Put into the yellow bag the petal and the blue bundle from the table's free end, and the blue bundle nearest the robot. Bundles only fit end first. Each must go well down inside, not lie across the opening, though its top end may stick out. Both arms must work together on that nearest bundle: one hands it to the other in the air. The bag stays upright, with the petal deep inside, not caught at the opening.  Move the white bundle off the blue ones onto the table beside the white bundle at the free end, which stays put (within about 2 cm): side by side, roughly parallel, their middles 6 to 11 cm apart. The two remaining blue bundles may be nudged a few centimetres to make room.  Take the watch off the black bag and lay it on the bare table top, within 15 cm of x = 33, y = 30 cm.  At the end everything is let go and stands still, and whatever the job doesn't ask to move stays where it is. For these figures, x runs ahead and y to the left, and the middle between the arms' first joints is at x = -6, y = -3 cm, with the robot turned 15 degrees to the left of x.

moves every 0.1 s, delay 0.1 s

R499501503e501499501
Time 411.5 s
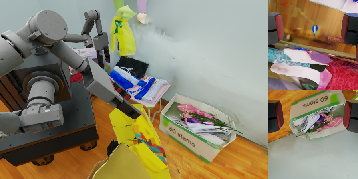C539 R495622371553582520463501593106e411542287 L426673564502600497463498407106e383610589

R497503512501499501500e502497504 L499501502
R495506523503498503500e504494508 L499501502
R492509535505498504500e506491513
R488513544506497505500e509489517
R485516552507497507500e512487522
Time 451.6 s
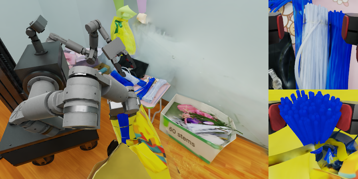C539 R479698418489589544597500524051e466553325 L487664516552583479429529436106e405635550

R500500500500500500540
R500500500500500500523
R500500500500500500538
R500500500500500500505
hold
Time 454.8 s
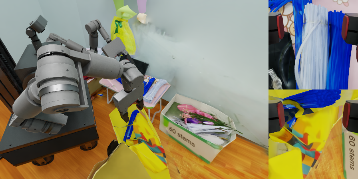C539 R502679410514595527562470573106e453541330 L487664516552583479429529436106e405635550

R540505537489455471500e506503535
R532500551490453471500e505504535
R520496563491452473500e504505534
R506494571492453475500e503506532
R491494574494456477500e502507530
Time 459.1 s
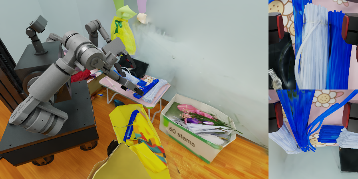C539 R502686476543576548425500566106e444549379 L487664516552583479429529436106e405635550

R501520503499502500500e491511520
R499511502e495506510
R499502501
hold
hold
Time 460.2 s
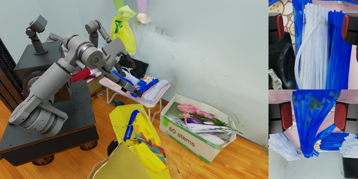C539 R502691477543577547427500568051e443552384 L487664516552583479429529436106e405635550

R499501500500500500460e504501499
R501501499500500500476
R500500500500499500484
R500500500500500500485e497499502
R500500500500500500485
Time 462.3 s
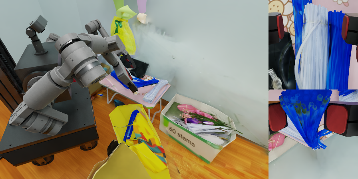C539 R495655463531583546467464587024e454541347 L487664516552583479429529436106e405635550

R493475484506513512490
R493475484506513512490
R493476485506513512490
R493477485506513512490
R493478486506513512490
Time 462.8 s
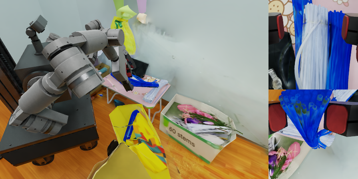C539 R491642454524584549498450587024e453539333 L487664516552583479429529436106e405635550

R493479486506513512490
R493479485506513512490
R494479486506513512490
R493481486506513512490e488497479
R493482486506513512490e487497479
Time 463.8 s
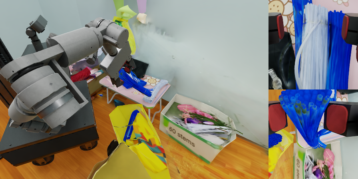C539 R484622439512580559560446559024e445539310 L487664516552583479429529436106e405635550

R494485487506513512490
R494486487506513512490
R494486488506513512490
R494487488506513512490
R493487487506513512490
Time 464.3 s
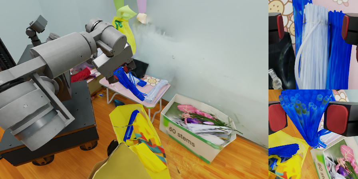C539 R481615432510575565583458536024e440542299 L487664516552583479429529436106e405635550

R494487487506512512490
R494487488507512512490
R494487488507513512490
R494487488506513512490
R494487488506513512490
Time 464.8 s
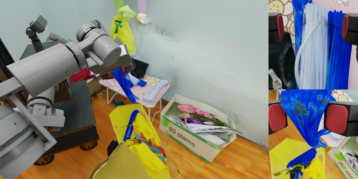C539 R478609425510570571597476510024e433546289 L487664516552583479429529436106e405635550

R493487488506513512490
R494486487506513512490
R497492493504507507490
R499497499
hold
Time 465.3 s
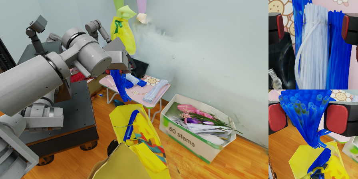C539 R476604420511565575599491493024e428550282 L487664516552583479429529436106e405635550

hold
hold
R502504500499500500490e502498503
R506515499496498502490e507493511
R511531498492497504490e516487522
R515545497490496506490e524484532
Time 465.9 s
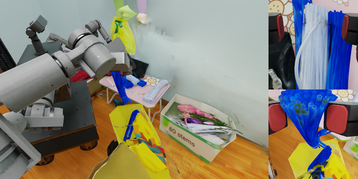C539 R478610420508570571600493496024e432547288 L487664516552583479429529436106e405635550

R517555495488494508490e531484542
R517564494486492508490e538487552
R515570492486490508490e542493558
R512572492487488507490e542500563
R508571493488486506490e541509565
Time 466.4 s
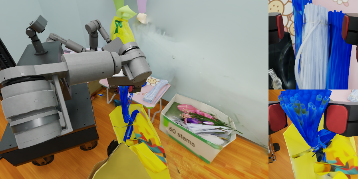C539 R488645416488585552599507512024e450543314 L487664516552583479429529436106e405635550

R504568494489484505490e539517565
R500564496491483504490e534523562
R496557499493483503490e527526557
R493549501494483502490e520527550
R491540502496485501490e514525540
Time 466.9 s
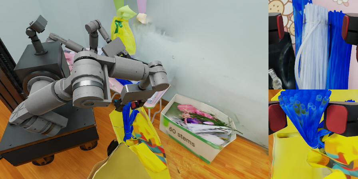C539 R489677414470590530590517539024e466553343 L487664516552583479429529436106e405635550

R492529503498488501490e509519528
R494516502499493501490e505512517
R498506501e501504506
hold
hold
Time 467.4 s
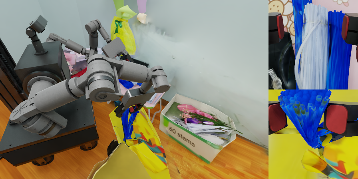C539 R486685415466591525585519549024e470560354 L487664516552583479429529436106e405635550

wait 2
R500501500500500500540
R500500500500500500540
R499500500500500500540
R500500500500500500540
R500500500500500500540
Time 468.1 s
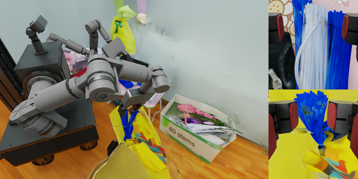C539 R486685415465590525585519549092e470560354 L487664516552583479429529436106e405635550

R500500500500500500517
R500500500500500500518
hold
hold
hold
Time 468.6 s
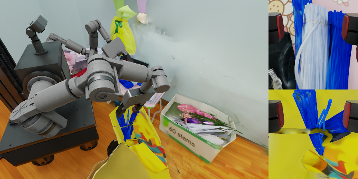C539 R486685415465590525585519549106e470559354 L487664516552583479429529436106e405635550

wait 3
R504480497
R508459494
R509452494
R509452494
R508452493
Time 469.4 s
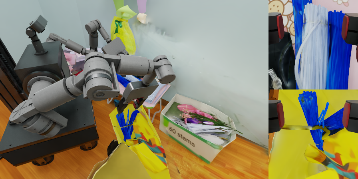C539 R490667413466591525585519549106e468557353 L487664516552583479429529436106e405635550

R508452492
R504474495
R501495499
hold
hold
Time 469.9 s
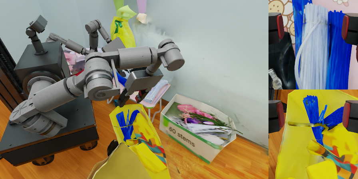C539 R492654411466590525585518549106e467556352 L487664516552583479429529436106e405635550

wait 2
R514484503502501495500e495492496
R548443510508504482500e482474487
R577392512514507469500e466458477
R581355507517509463500e456454471
R560354498516508466500e457462472
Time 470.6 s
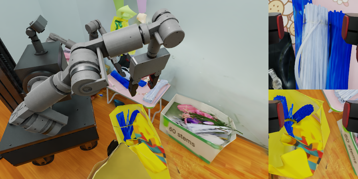C539 R519614415505590542588476541106e459546347 L487664516552583479429529436106e405635550

R532397493511506477500e469476481
R510458496504502491500e487491492
R501492500
R500502499
hold
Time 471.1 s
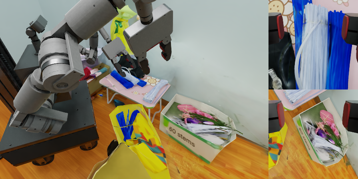C539 R527587413524583550583455534106e449537340 L487664516552583479429529436106e406635550

hold
hold
L502501497e501499499
L508502489498500502500e503495497
L515504480496500504500e506489494
L519506473495500506500e508486492
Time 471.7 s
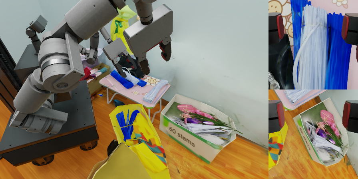C539 R527587413524583550583455534106e449537340 L491665512550584477428525435106e407633549

L522508469494500507500e509483490
L523509468493499507500e509483489
L521510470494498506500e508483490
L517509475495498505500e507485491
L513507481496498504500e505488492
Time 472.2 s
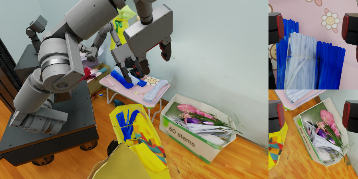C539 R527587413524583550583455534106e449537340 L502671497540586469427509432106e411625544

L508505489498498503500e503492495
L503501496e501497498
hold
hold
hold
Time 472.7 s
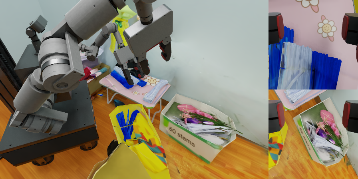C539 R527587413524583550583455534106e449537340 L504672494538587467428505430106e412623542

hold
L503515504505501500500e500503499
L507542513515502500500e501505495
L507545516517503500500e501505494
L503522509508502500500e501502497
L501504503
hold
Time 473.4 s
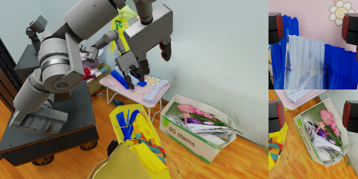C539 R527587413524583550583455534106e449537340 L506686498537591482426517435106e412624541

hold
hold
L497500505e499502504
L487499515e495508514
L479499522501500500500e491513521
L482501518e492511517
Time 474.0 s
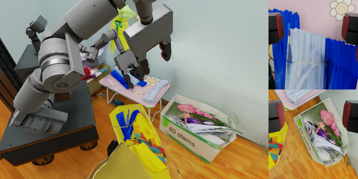C539 R527587413524583550583455534106e449537340 L502685503538591482427518434106e411626544

L492501508e496506508
L498501502
hold
hold
hold
L490500496500503500500e497505504
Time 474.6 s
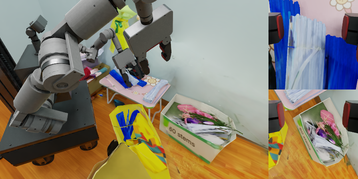C539 R527587413524583550583455534106e449537340 L500685505538591482427518434106e409629548

L472501488500510500500e493511510
L468502486500512501500e492512511
L483502493500506501500e496506505
L496501499
hold
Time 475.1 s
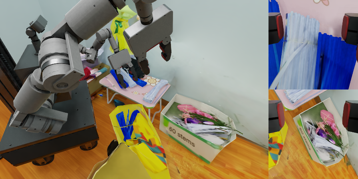C539 R527587413524583550583455534106e449537340 L490686500535591477419517444106e408631550

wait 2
L500501499
L499501499499500501500
L499501499
L499501498
L499501498499500501500
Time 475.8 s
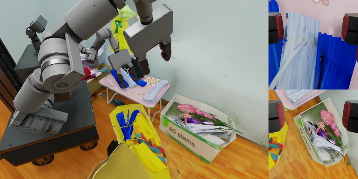C539 R527587413524583550583455534106e449537340 L490686500534591477419516444106e407631550

L499502498
L498502498
L499501498499500501500e499497505
L499501498e500495506
L499501499
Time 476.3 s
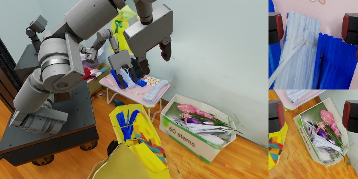C539 R527587413524583550583455534106e449537340 L488687500532592476418514444106e407631551

L499502499499500501500
L500502499
L500502498499500502500
L500502498
L500502499499500501500
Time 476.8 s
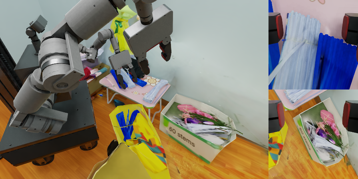C539 R527587413524583550583455534106e449537340 L489688500530592475418511443106e408630551

L500502499
L500502499499500501500
L500503499499500502500
L499503500
L500502500499500501500
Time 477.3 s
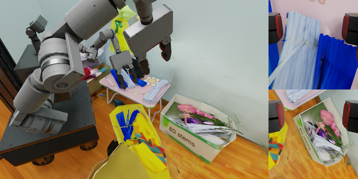C539 R527587413524583550583455534106e449537340 L489689499529592473418509443106e408629551

L500502500
L500502499499500501500
L500503499499500502500
L500502500
L499502500499500501500
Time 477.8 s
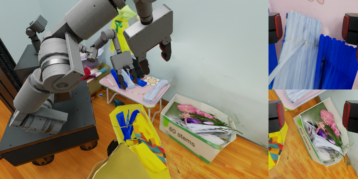C539 R527587413524583550583455534106e449537340 L489690499527592472418506443106e408628551

L499503500499500502500
L500503499
hold
Le499498505
Le499499505
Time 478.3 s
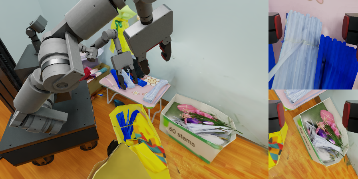C539 R527587413524583550583455534106e449537340 L489691499525592471418504443106e408628551

hold
hold
hold
hold
hold
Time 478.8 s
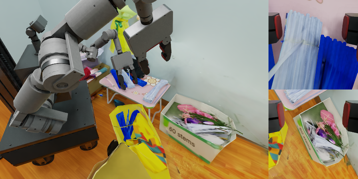C539 R527587413524583550583455534106e449537340 L489691499525592471418504443106e408627552

hold
hold
L501500501499501500460
L502500502499502500460
L502500501500502500460
L503500501500501500460
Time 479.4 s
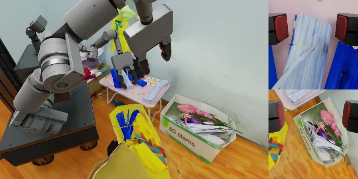C539 R527587413524583550583455534106e449537340 L489692499524592470417503445058e408627552

L503501501500502500460
L502501501500502500460
L502500501500502500465
L503500501500502500466
L503500501500502500466
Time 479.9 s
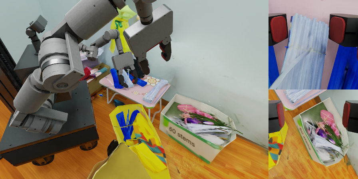C539 R527587413524583550583455534106e449537340 L489692500522593470415503447044e409625552

L503500501500503499490
L503500501
L502500502500502500490
L502500502
L502500501
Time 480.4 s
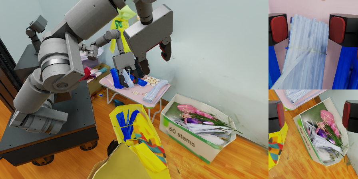C539 R527587413524583550583455534106e449537340 L491692501522593469414503449043e409624552

hold
hold
hold
hold
L505499492499502500490e503495495
L513499474499504500490e510485481
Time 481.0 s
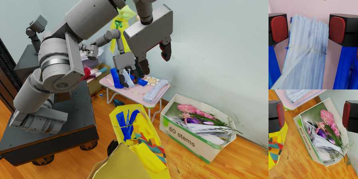C539 R527587413524583550583455534106e449537340 L492693500521593469413503450043e410622550

L518498462500505500490e513478471
L514498469500504499490e510481475
L506498486e504492490
L501500497
hold
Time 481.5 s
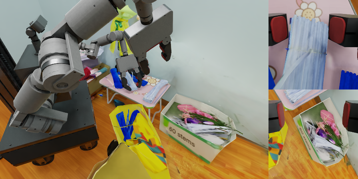C539 R527587413524583550583455534106e449537340 L497692488520592467410504456041e413616542

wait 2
L500500500500499501540
L500500500500499501540
L500499500500500500540
L500500499500500500531
L500501500500500500540
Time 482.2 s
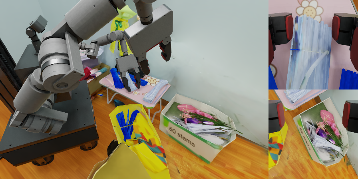C539 R527587413524583550583455534106e449537340 L497692488520592467411503455099e414616542

L500500500500500500509
hold
hold
hold
hold
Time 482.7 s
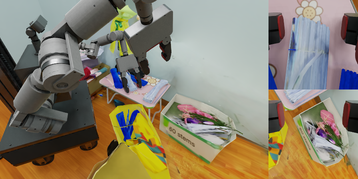C539 R527587413524583550583455534106e449537340 L497692488520592467411503455106e414616542

hold
L499500502
L498500505501501501500
L498501505
L499500504500501501500
L499500504
L499500503501501500500
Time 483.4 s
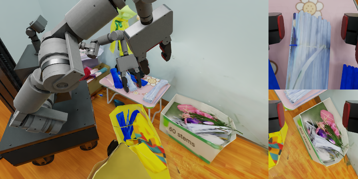C539 R527587413524583550583455534106e449537340 L496692491518593468410502456106e414614542

L498500503
L499500503
L499501503500501501500
L499500503e500493502
L500499502
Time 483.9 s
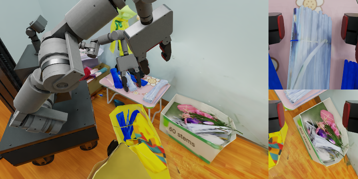C539 R527587413524583550583455534106e449537340 L496693492517593468409502458106e414613543

L499500502
L499500502500501500500
L500500502
L499500502
L499500502501501500500
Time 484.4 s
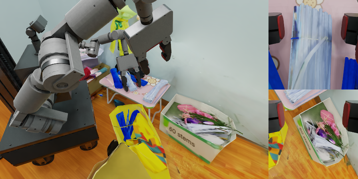C539 R527587413524583550583455534106e449537340 L496692493517593468409502459106e414612544

L499500503e501494499
L499500502
L499500501500501501500
Le501495497
hold
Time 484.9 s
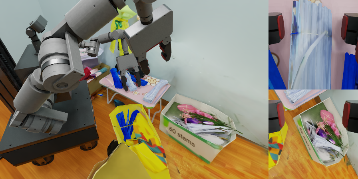C539 R527587413524583550583455534106e449537340 L495693495515594469408501460106e414611544

hold
hold
hold
hold
L500500500500500500460
L500501500500500500460
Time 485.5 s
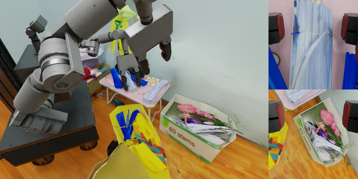C539 R527587413524583550583455534106e449537340 L495693495515594469408502460070e414611544

L500501500500500500460
L500500500500500500460
L500500500500500500460
L500500500500500500463
L500500500500500500468
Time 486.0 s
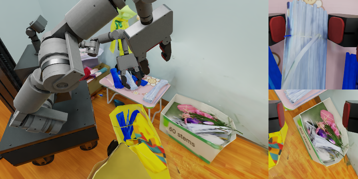C539 R527587413524583550583455534106e449537340 L495693495515594469408502460042e414610544

L500500500500500500468
L502479496502501496468
L503457491503502492490
L504456487502507489490
L505463486501511488490
